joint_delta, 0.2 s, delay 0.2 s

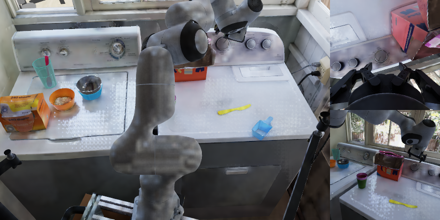R joints 15 46 -40 -77 71 129 81, 829 -122 218, 56 28 -78, -15 96 24, 85. Camera -413 -142 959, 66 18 -73, 25 -97 -1

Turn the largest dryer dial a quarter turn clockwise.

R457560523564516494535500
